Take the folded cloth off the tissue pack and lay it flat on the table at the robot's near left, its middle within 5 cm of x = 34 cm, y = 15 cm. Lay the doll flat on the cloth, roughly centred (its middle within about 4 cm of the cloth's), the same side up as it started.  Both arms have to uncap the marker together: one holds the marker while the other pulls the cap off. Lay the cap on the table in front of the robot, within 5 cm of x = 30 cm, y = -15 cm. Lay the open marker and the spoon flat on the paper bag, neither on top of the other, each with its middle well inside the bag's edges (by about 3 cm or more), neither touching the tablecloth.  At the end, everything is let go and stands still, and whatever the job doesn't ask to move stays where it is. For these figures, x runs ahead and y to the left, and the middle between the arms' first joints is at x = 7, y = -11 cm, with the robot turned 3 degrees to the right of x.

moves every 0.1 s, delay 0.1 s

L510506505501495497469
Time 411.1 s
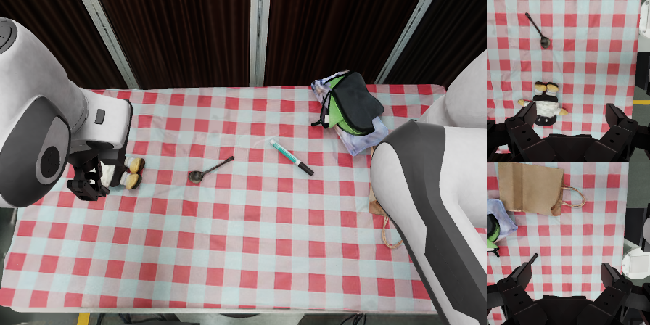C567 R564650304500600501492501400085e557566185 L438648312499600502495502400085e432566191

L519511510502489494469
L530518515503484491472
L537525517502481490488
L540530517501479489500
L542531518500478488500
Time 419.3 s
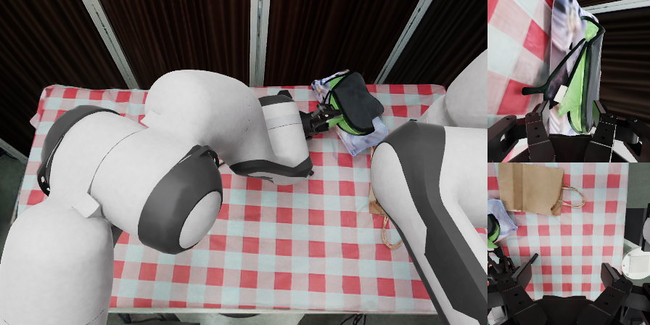C567 R564650304500600501492501400085e557566185 L556711369581546537542411520054e467595287

L498501501
hold
hold
hold
hold
R500500500500500500460 L500500500500500500460
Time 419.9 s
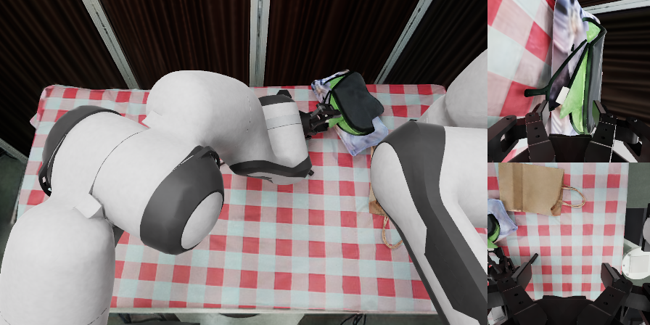C567 R564650304500600501492501400085e557566185 L555712370580547537542412520054e468595287

R500500500500500500460 L500500500500500500460
R500500500500500500460 L500500500500500500460
R500500500500500500467 L500500500500500500466
R500500500500500500483 L500500500500500500481
R500500500500500500492 L500500500500500500482
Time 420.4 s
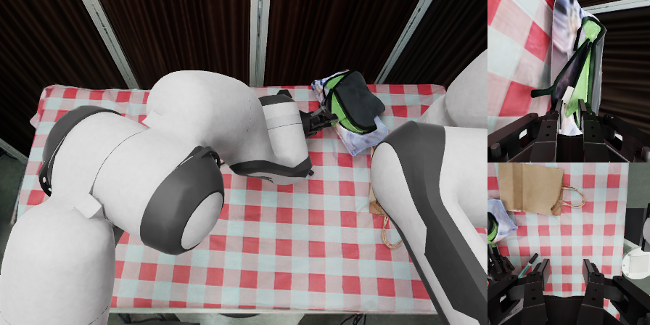C567 R564650304500600501492501400038e557566185 L555712370581547537542412520018e468595287

L500500500500500500482
L500500500500500500482
L499490499
L497480498
L486476491500501501490
L475472484500502502490
L463475476500503502490
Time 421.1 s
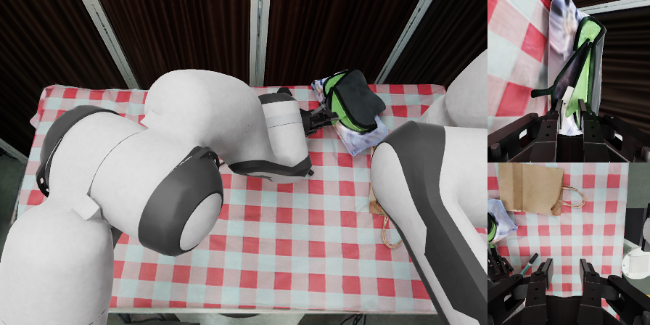C567 R564650304500600501492501400034e557566185 L555709370580547536543412520018e467594286

L454479469499503502490
L449484466
L449486463499503499490
L451488462500503499490
L452489462501504499490
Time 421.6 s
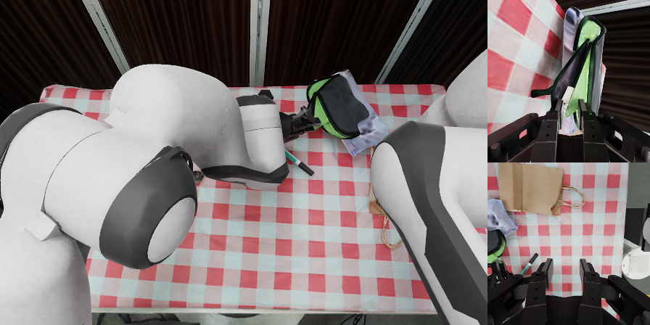C567 R564650304500600501492501400034e557566185 L541706363579551534547414521018e461585282

L453489463502504499490
L454489463502504499490
L454489464502504499490
L455489464502505499490
L455489464503505499490
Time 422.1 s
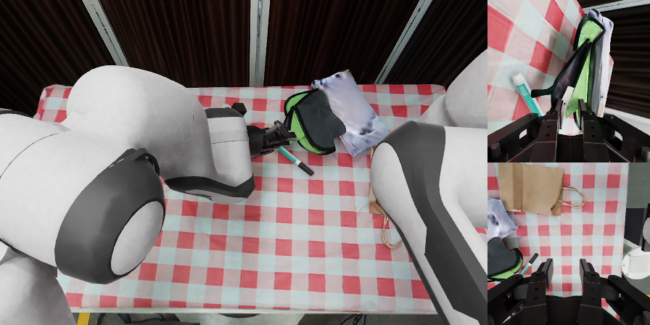C567 R564650304500600501492501400034e557566185 L527707354579553531549415521018e455578277

L455489464503504499490
L455489464503504499490
L455488464503504499490
L456488464503504499490
L456488465503504499490
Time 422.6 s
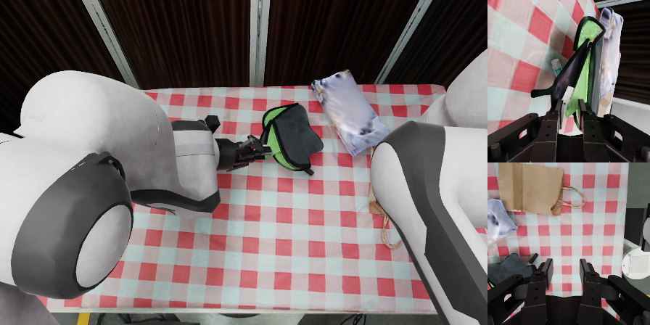C567 R564650304500600501492501400034e557566185 L511708344579555527551416520018e449573273

R490506504500498500500 L457488465503504499490
R481513508500496500500 L457488465504504499490
R470521512500494500500 L457488465504504499490
R463528516500493500500 L458488465504504499490
R459533517499493501500 L458489465503504498490
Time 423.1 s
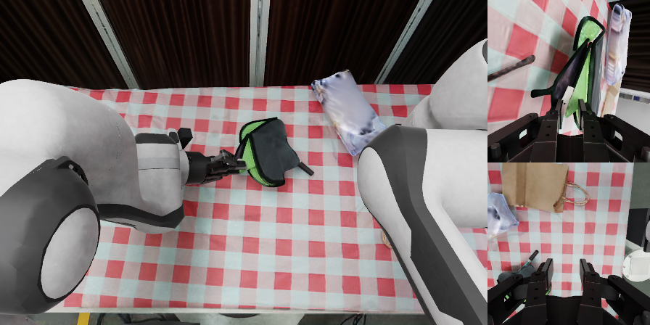C567 R560651306501600502497502400034e557565187 L493709334579557523554418518018e443569267

R458534517498494501500 L459489465503504498490
R459534518498494502500 L459489465504504498490
R459534518498494502500 L460489466504503498490
R459533518498494502500 L461488466504503498490
R459532518498495502500 L462488466504503498490
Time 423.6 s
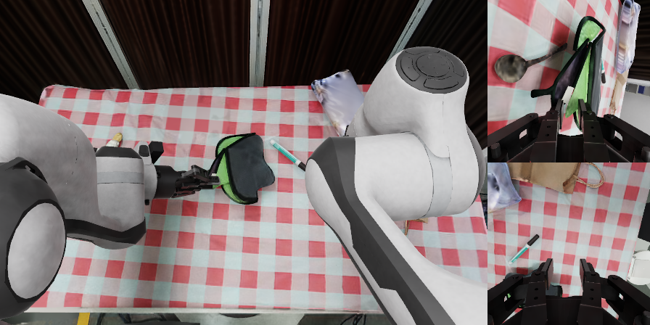C567 R546661311502600502508502400034e558561196 L477710325579558519556419517018e437566263

R458530519499495502500 L462488466504504498490
R458529520499495502500 L463488466504503498490
R458529521498494501500 L463488467504503498490
R457530521498494501500 L464489467504503498490
R457531521498494502500 L465489467505503497490
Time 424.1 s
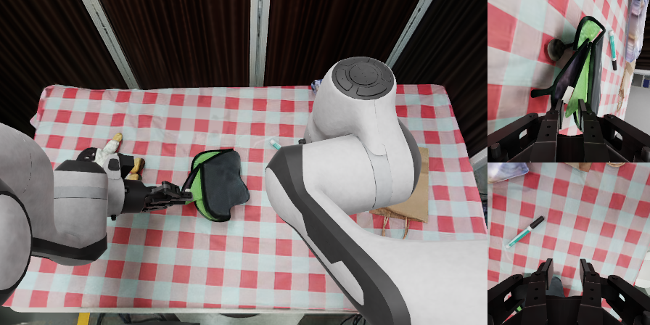C567 R532671316502600503518502402034e556559209 L460710315578560515558420515018e431564260

R457532521498494502500 L466489468505503497490
R458532521498495501500 L466489468505503497490
R458532521498495501500 L466489468505503497490
R458531521498494500500 L467489469505503497490
R459532522499493500500 L468489470505503497490
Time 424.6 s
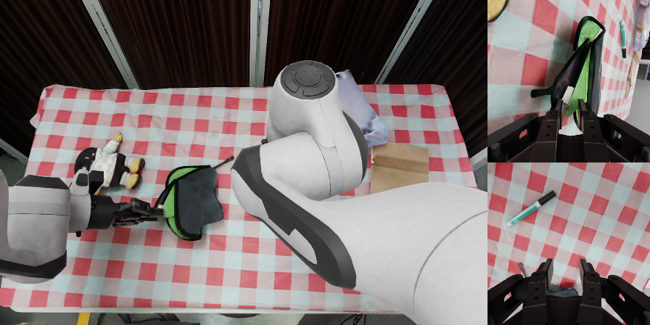C567 R517680322500600502527501404034e553558225 L444711305578561512560421513018e425564257

R460532522499493499500 L469489470505503497490
R461533522499493499500 L470490471505502497490
R460533522499493499500 L470491472505502497490
R460533523500493499500 L469491473505502497490
R459533523500493500500 L469493475505502497490
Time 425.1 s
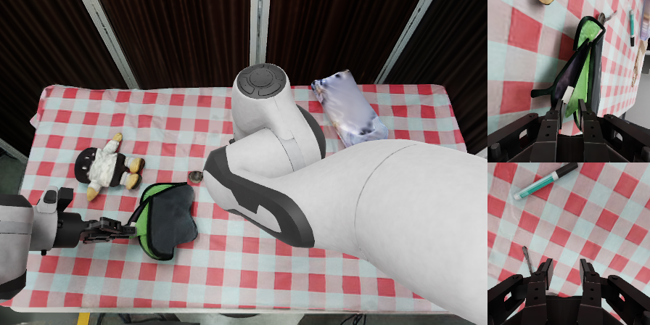C567 R503689327500600501536501407034e549561241 L429711294578562509561422512018e420564255

R459533522500493500500 L469495477505503497490
R459533522500493500500 L472498479504503497490
R460533522500494499500 L475501480504503496490
R470526518500496499500 L485502486503503496490
R473524517500496499500 L490505488503504496490
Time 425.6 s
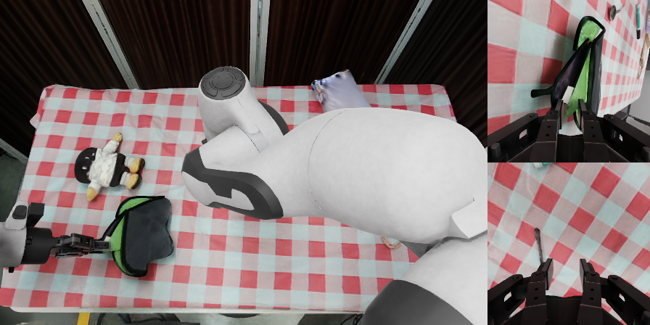C567 R489699333500600501545500411034e544567255 L415711286577563508563423510018e415564253

R476522516500496500500 L494506490503504496490
R478520515501497499500 L496506491503504496490
R484516512 L498503492504503495490
R485515511501498499500 L501504494504502495490
R487514510 L503503496504502495490
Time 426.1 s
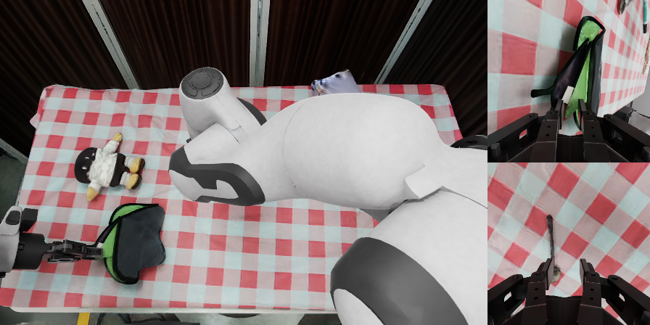C567 R481704336500600500549500413034e541571262 L411714283577564505563423509018e413566257

R489513511501498499500 L505504497504501495490
R490513510 L506503498504501495490
R492513509 L506502499504500495490
R492513509501499499500 L507502500505500495490
R492513509 L507503502505500496490
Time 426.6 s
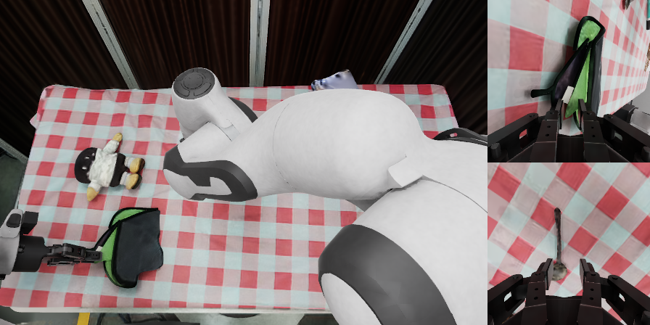C567 R477706337500600500552500414034e539574266 L410716282577564504563423509018e411568260

R492512509501499499500 L507504502505500496490
R494511508 L508503502505499496490
R497509507 L508503502504499496490
R499508507 L508502502504499496490
R500507506 L508502502504499496490
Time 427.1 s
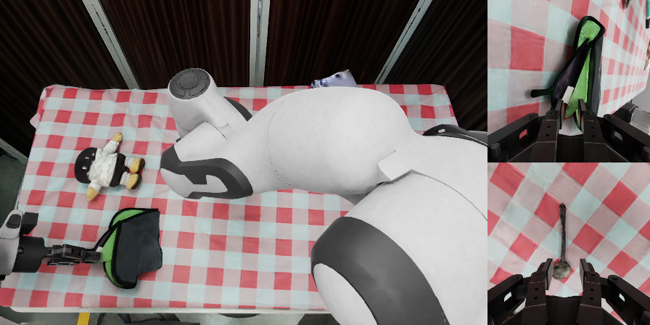C567 R475708338499600500553500415034e538576268 L409717282577563504563423508018e411569261

R500507506 L508502503504499496490
R500507505 L508502503504499496490
R500507505 L507501502504499497490
R499505503 L505500502503499497490
R499503502 L503498502
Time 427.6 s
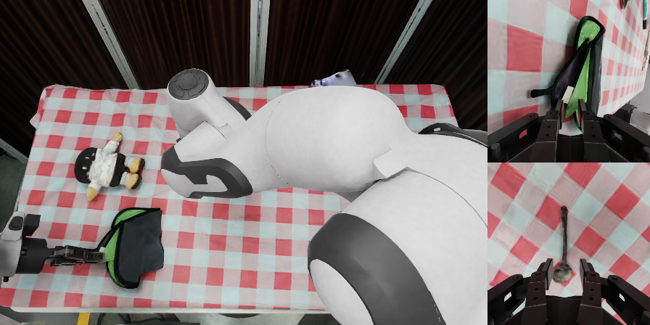C567 R475709339501600500553500415034e537576268 L411718282579562505561421507018e410569262

L501497503
L500497503
L500498502
L500498501
hold
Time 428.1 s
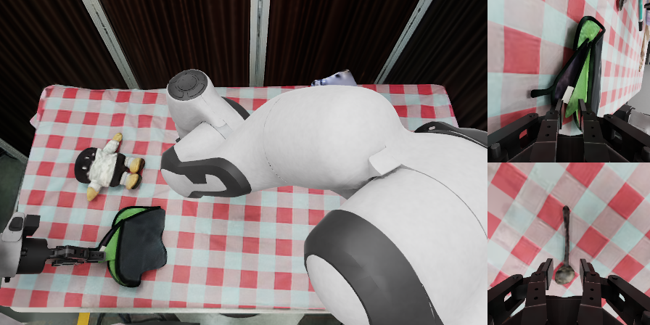C567 R475710340501600501553500415034e537577269 L411718282580560507560420506018e409570263

hold
R501498499
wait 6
R500507499
R498515498
R498516498
R498522498
R497525498 L501500498
R498525499 L501500498
R498521499 L501500498
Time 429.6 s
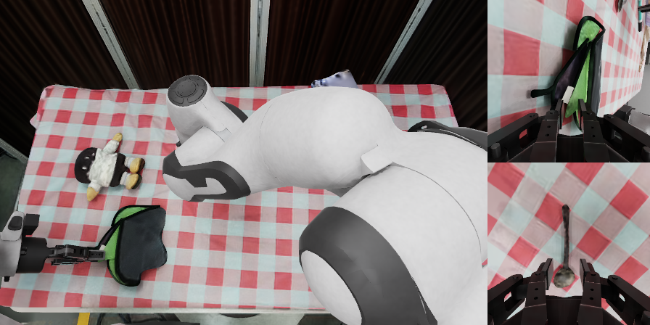C567 R474713340501600501553501415034e536578270 L411717283580560507560420505018e409570262

R498518500
R498516501
R497516501
R497515502
R497516502
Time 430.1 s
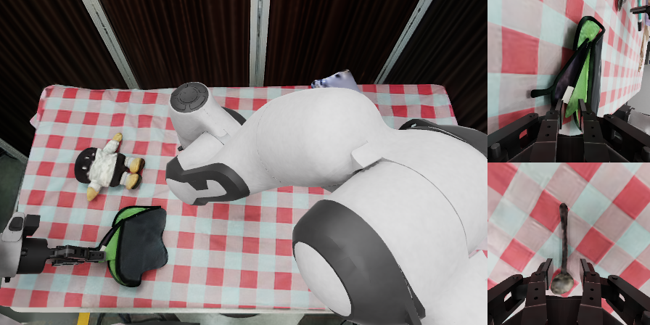C567 R474717339501600501553500415034e535580272 L412717282580560507560420506018e409570262

R497517502
R497514502
R497512502
R497510503
R497508503
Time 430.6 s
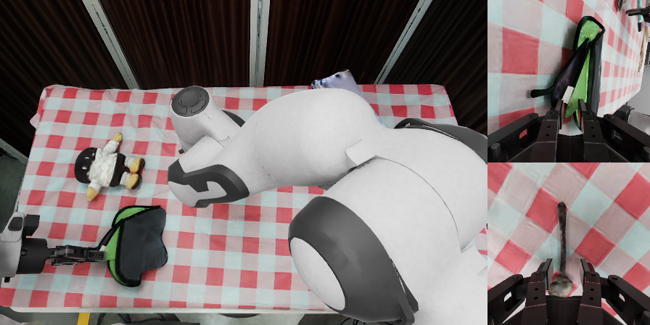C567 R475720339501600501553500415034e534582273 L411717282580560507560420506018e409570262

R497508503
R497507503
R497506503
R498504502
R499501501
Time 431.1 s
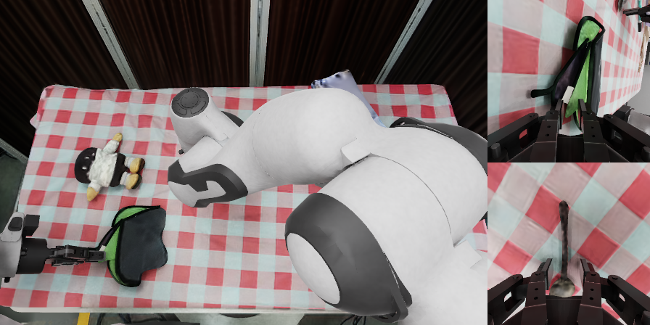C567 R474722339501600501553500415034e534583274 L411717282580560507560420506018e409570262

hold
R501498500
R501498500
R501498499
R501498499
R501498499
R501498499
R501498499
R501498499
R501498499500501500466
R501498499500501500466
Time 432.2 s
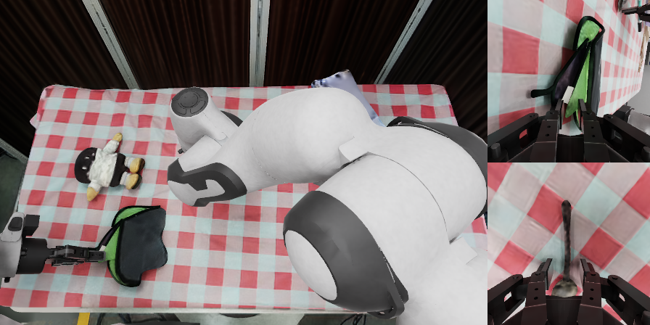C567 R474723340500600501553500415033e533584275 L411717282580560507560420506018e409570262

R501498499500501500469
R501498499500500500484
R501498499500500500490
R501499499500500499490
R501499498500500499490
R501500498
R502500498
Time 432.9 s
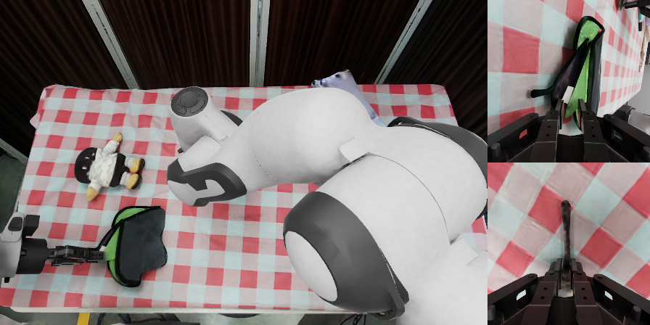C567 R473722340500600501552501415010e533583275 L411717282580560507560420506018e409570262

R502500498
R502500499
R502500499
R501499499
R501499499
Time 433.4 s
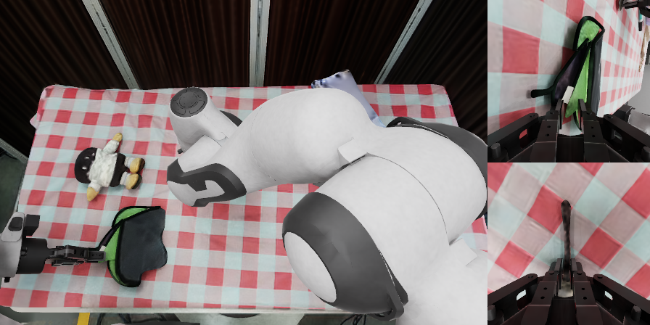C567 R474722340501600501552500415010e533583275 L411717282580560507560420506018e409570262

hold
hold
hold
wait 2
R502492500 L500500500500500500516
R503483500499499501490 L500500500500500500516
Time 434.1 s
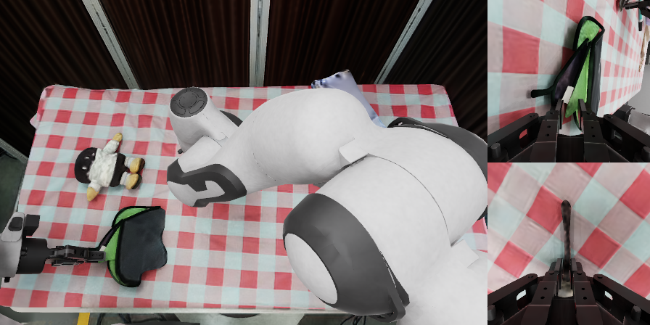C567 R474722339501600501552500415010e534583274 L411717282580560507560420506018e409570262

R516478498499494501490 L500500500500500500516
R528476496499490501490 L500500500500500500507
R539479493499488501490
R545483491498488502490
R547486489498489502490
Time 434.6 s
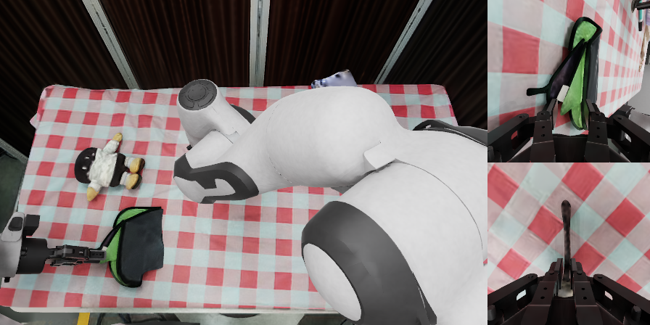C567 R482715340503600502558500419010e538578270 L411717282580560507560420506034e409570262

R545489489499489503490
R543490489499490504490
R541491490499491504490
R540492490499490505490
R540492491499490505490
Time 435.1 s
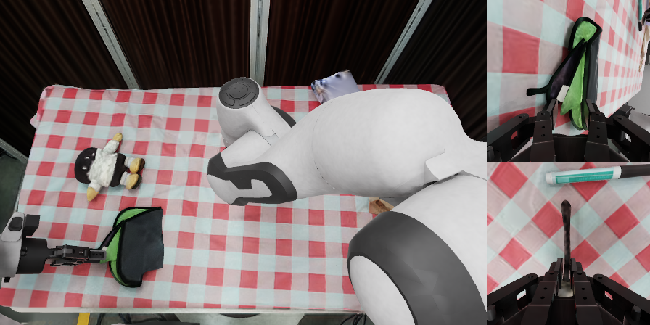C567 R501712337505600501568497426010e546571264 L411717282580560507560420506034e409570262

R540492492500489505490 L500499500
R540492492500489505490
R539492493500489505490 L495496500
R539491493500489504490 L490493499
R539491494501488504490 L484487499
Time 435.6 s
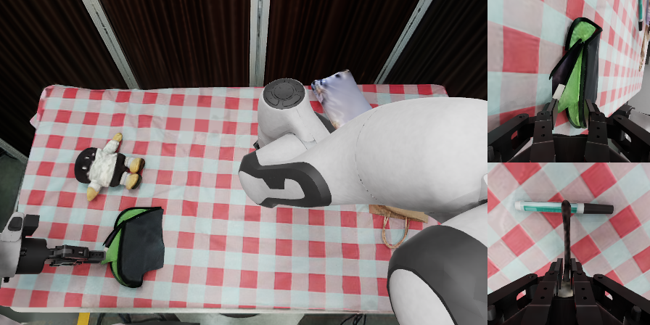C567 R519710334504600500577497436010e552567258 L411717282579560506560420506034e410569261

R539491494501488504490 L480481500
R540492494501488504490 L483479507502501503500
R541492494501489504490 L489479514503502506500
R541492495501489504490 L495481527504503510500
R541493496501490504490 L500485537504504513500
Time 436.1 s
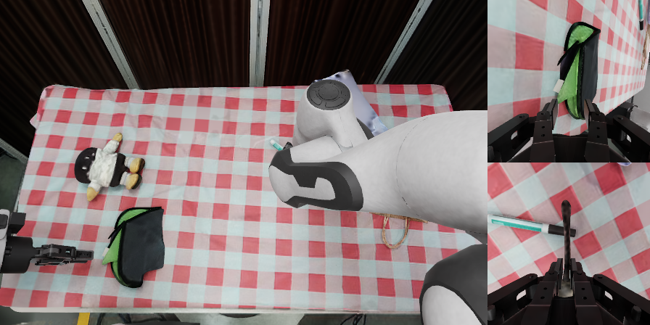C567 R537707332504600499585496447010e556564252 L405712283577564506564423504034e412566256

R542494497502490504490 L504488542503504513500
R543495497502489504490 L507490545503504512500
R544496497502489503490 L506493545503505513500
R544496498502489503490 L504495545504506515500
R544498498502489503490 L503497547504506517500
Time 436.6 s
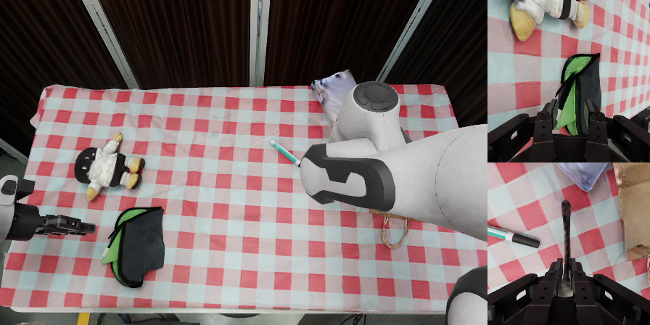C567 R554706329503600499591497459010e560562248 L406707298565576505576436497034e419562249

R544499499502489503490 L502496548504506517500
R544500499502488503490 L502497549503506517500
R544501499502488503490 L501497548502507516500
R544503499502488503490 L501499548501507515500
R544504499502488503490 L500500549501507515500
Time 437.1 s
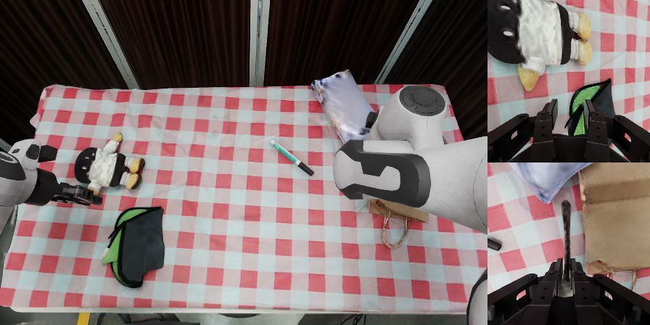C567 R570706327503600499595497470010e563562246 L407705313548588505588453489034e424561247

R544507499503489503490 L500502549500507514500
R544509500503490503490 L500505549500507514500
R543512501502490503490 L499509549499507513500
R543516502502490504490 L499512550498507513500
R540519504502490504490 L499515550497507513500
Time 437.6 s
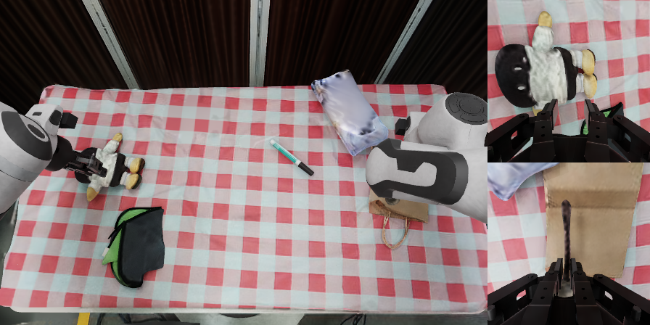C567 R589706324503600499599497484010e567562246 L408701332529596505594473480034e427561250

R537522506502491503490 L499516551497507513500
R526519509502493503490 L499517538497505510500
R520520512502494503490 L499517535497505509500
R516519513501493503490 L498517531497504509500
R515519513502494502490 L497516529497504509500
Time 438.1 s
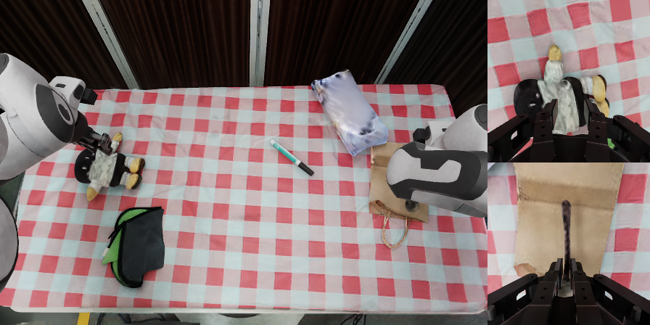C567 R599710321502600499600498492010e571563248 L409701345516599504595486474034e429564258

R513516512502495502490 L498515523497503506500
R511517512502496502490 L498515520497503505500
R509517511501497502490 L496516518496503505500
R509516512502498502490 L496515517496502505500
R508516512 L496515516496502505500
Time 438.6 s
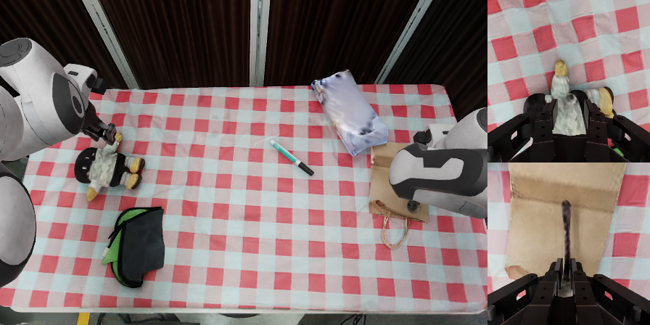C567 R601713321501600499600499496010e574565251 L409700353507600503595494470034e431566263

R508515512 L497516514496502504500
R508515511 L496516513496502504500
R508515511 L496516512496502504500
R508515511 L496515512496502504500
R508513512 L496515509496501503500
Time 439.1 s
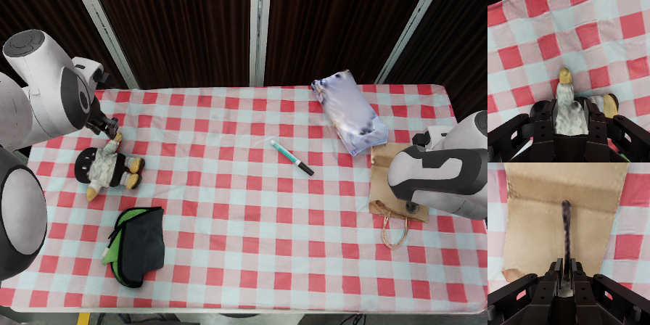C567 R602716321501600500600499496010e575566253 L409700357502600503595499468034e432567265

R508512512 L496515507496501502500
R508510512 L496516504496501501500
R508510511 L496516503496500501500
R508509511 L496515502496500501500
R508509511 L496515502496500501500
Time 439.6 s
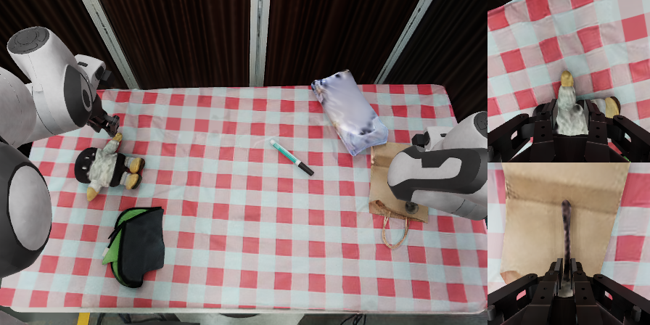C567 R602716322501600500600499496010e576566254 L409701358501600503595500467034e433568267

R506509509 L497514502496501500500
R504508507 L498511501497501500500
R501505504 L499506501
R498501502
R497497501 L501498499
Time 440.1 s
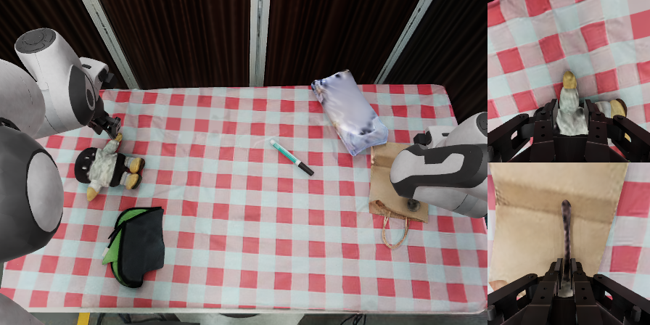C567 R604720324500600501600500498010e578568257 L408705359500600499594500467034e433570271

R496496500 L501496498
R496496499 L501496498
R497496499 L501497498
R498496498 L501497498
R499496498 L501497497
